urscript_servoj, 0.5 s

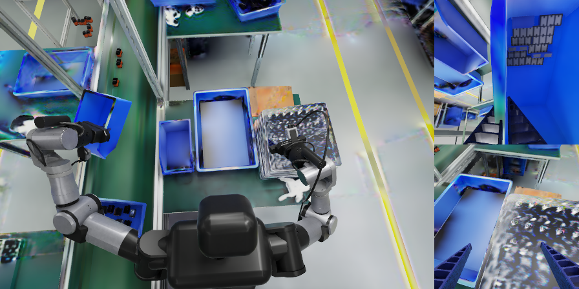R joints -18 -46 -27 -131 -59 90 -82, 442 -320 315, 78 22 -58, 26 -96 -1, 103. L joints -64 83 -10 -69 86 97 -67, 486 437 420, 46 -14 -88, 45 89 9, 8. Camera 75 -1 1278, 34 -2 -94, -7 -100 0
servoj([-0.3160, -0.8113, -0.4798, -2.2820, -1.0367, 1.5735, -1.4384]) # right
rq_move(0) # right
servoj([-1.1142, 1.4471, -0.1801, -1.2111, 1.5039, 1.6989, -1.1645]) # left
rq_move(235) # left

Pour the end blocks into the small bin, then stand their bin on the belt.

servoj([-1.1065, 1.3725, -0.1725, -1.2088, 1.5374, 1.7015, -1.0628]) # left
rq_move(255) # left
